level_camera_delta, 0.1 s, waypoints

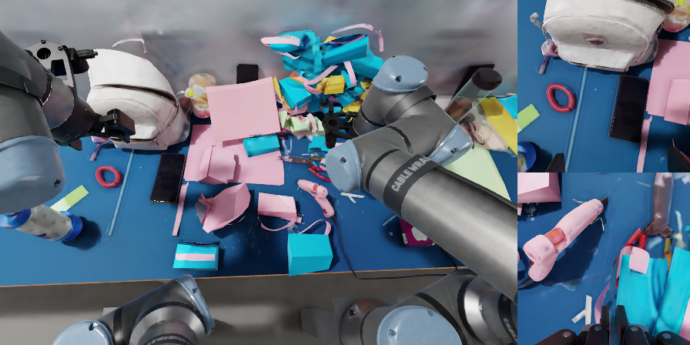R 248 639 337, 0 100 -4, 12 5 99, 10. L -291 460 290, -5 97 25, 98 0 19, 88. Camera 743, 2 90 44, 100 -3 0

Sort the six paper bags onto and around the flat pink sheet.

R500474500501502500499 L500501501499500500501
